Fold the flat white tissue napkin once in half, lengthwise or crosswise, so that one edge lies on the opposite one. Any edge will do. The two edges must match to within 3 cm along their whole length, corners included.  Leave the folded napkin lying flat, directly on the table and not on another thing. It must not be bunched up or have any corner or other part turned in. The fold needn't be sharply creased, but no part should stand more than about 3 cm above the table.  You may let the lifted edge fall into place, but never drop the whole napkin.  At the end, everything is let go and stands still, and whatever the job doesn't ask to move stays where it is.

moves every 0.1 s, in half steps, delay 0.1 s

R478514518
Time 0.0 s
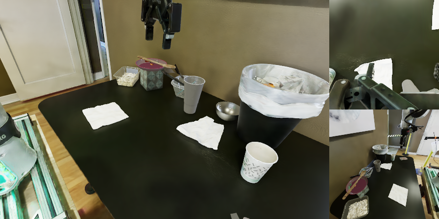C533 R493533374495600501445497584088e393437317

R456528537
R430546561498500501495
R409556578499500503495
R390568592497502504492
R378576600497502504500
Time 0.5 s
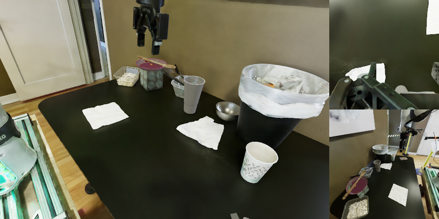C533 R484540383494600499444498583083e393437318

R372586606497502504492
R370592607498502505500
R372600606496502506491
R376606606496502506495
R381612606495502507491
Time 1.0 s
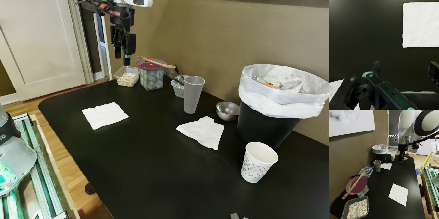C533 R459556402492600497442498581071e394437323

R382616605495504507495
R386624603494504510489
R388632602494504510493
R396640601492502511487
R403646601490502512493
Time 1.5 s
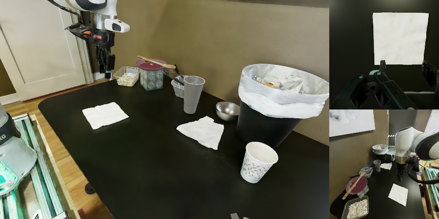C533 R437577419490599493441499581057e404439339

R420648591490502512488
R437648580490500512494
R458638563491500509490
R473628549490500507495
R486610536492500506492
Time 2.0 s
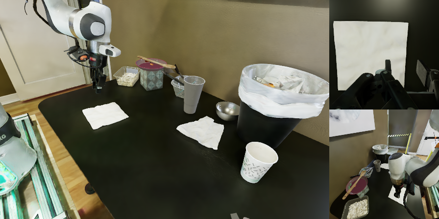C533 R421602432483598489440499580041e416449362

R496596529493500504500
R503564521
R508536516
R509516513
R508504512
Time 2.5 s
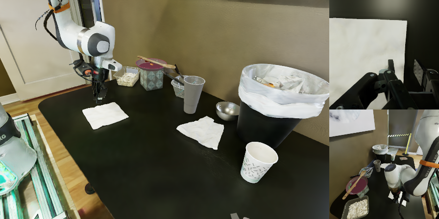C533 R419616434479597486439499580036e422459374

R507500510
R508500507
R504502504
R503502501
hold
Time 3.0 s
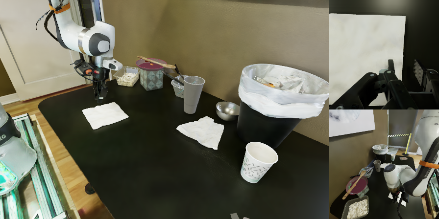C533 R420616436481597486439500580036e422459375

hold
hold
hold
R500514500
R500526500
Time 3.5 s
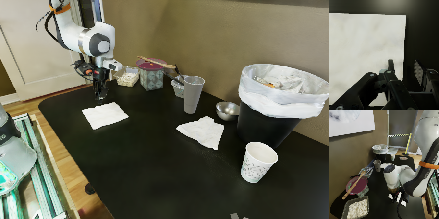C533 R420616436481597486440500580036e422460375

R498538501
R499544503
R498542505
R500536509
R500530509
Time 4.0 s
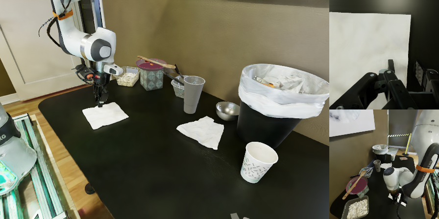C533 R420622435480597483439501580036e424463378

R501524511
R503516510504500498464
R502510508505500497464
R500510509506500499467
R496512506504500500476
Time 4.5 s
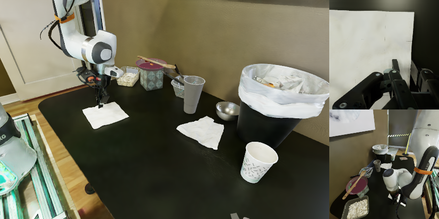C533 R420624435481597483439502579019e424465380

R498514501503502501486
R500514500503502501491
R500512500503502501491
R500512500503502501491
R500512500
R500512500
R500512500
R500512500
R500512500
R500512500
R500512500
R500512500
R500512500
R500512500
R500512500
R500512500
R501482497509502505491
R503452496513502509491
R508430489524500517491
R511412481534500523491
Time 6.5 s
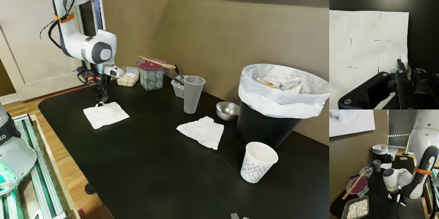C533 R420623437479597486440499580009e426464378

R518406469540498527491
R522410458542498526491
R523422451541498524491
R523434451540496523491
R522444449540496523491
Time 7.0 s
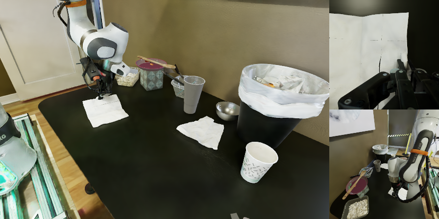C533 R423610434461592508444470578009e437458362

R524452450539496521491
R524460450539498521491
R523466451540498523491
R519474453542498526491
R518478455543498528491
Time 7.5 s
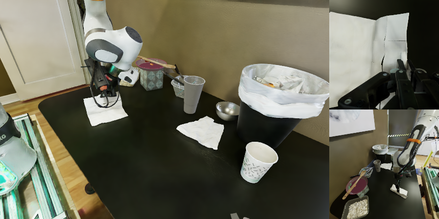C533 R429603427448581527451446568008e448457342

R521484456543498528491
R520488459543498528491
R523498460543500528491
R527506460545500527491
R534528456541500524491
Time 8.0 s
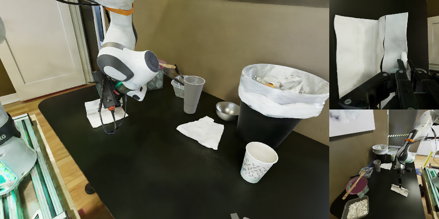C533 R434602417436563543462425554008e460466323

R540544454537500520491
R537554457527498514491
R535558463520498508491
R533550468513498503491
R531540469511496499491
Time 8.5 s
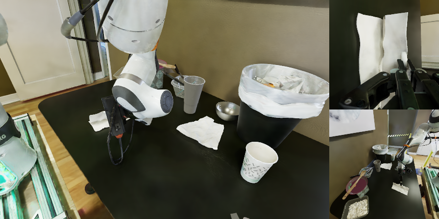C533 R441612407430549552472414543008e468480312

R531530469508496498491
R533524468507496496491
R530522474504496494491
R521518483504498494491
R507506496506496495491
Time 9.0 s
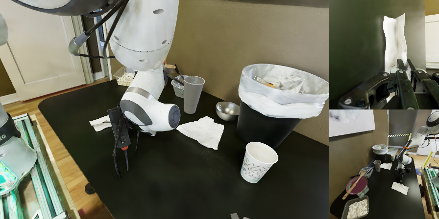C533 R446618401429547553473413541008e471485310

R503498501506496495491
R501496502506496495491
R503494501504496496491
R503494501504496496491
R503494501
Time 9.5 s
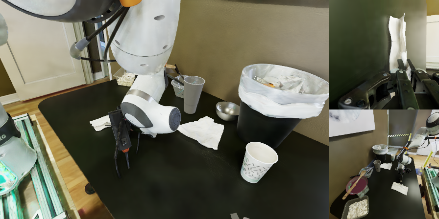C533 R446619401429547553472413540008e471486309

R502494499
R502494499
R501494497
R499494498
R499494498
R499494498
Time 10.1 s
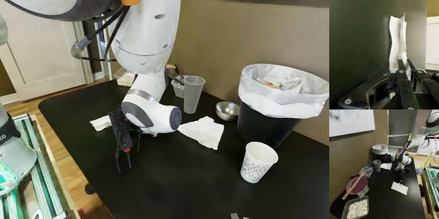C533 R447619401429547553470412538008e471486310

R499496498
hold
hold
hold
hold
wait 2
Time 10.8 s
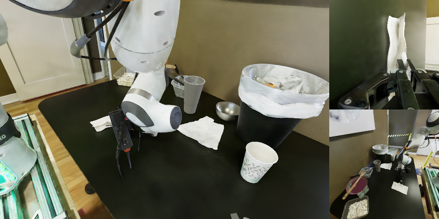C533 R447618401429547553470412538008e471485310

hold
hold
hold
R501500502500502500514
R501500502500502500510
R501502502500502500510
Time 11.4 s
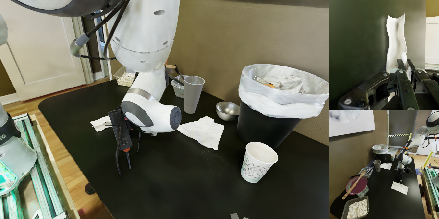C533 R447618401429547553471412538012e471485310

hold
hold
hold
hold
hold
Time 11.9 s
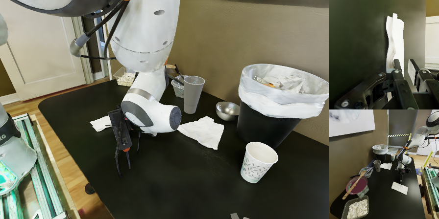C533 R446618401429547553471412539018e471485310

hold
hold
hold
hold
R507478492500500500509
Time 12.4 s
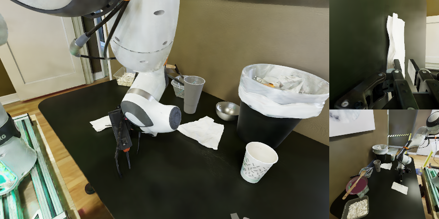C533 R447618401429547553471413539018e470485309

R512456483500500500509
R517430476500500500515
R518412469498498501508
R514404466498498501512
R512406465496496502505
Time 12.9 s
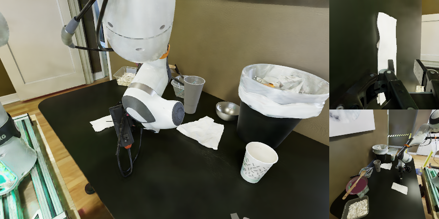C533 R450611400431547555471412538036e467479307

R505416469495496503508
R502426472495498503500
R498448479495498503500
R497466484496498504500
R495480489496498504500
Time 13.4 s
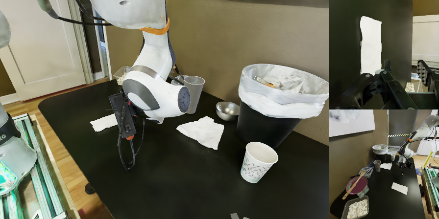C533 R452599396431548554469413537045e460468306

R495486494496500506500
R496488496496500506500
R497488495496500506500
R500490496
R502492495
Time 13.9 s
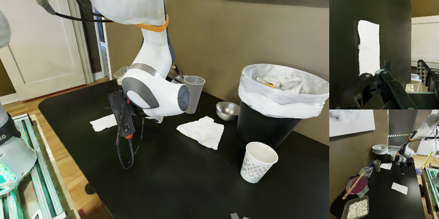C533 R451598396430547554470413538045e458467307

R503494496
R504498498
hold
hold
hold
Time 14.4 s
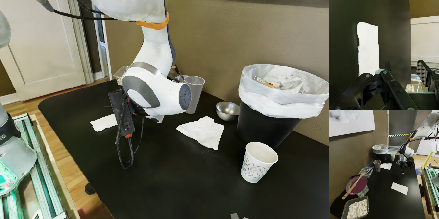C533 R451597395430547553471413539045e458466307

hold
hold
hold
hold
hold
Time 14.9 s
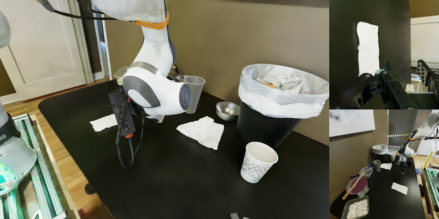C533 R451597395430547553471413539045e458466307

hold
hold
hold
hold
hold
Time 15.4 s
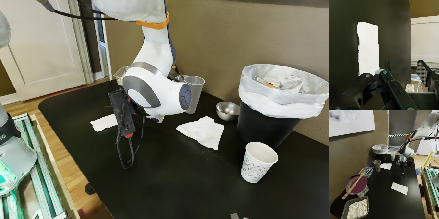C533 R451597395430547553471413539045e458466307

done
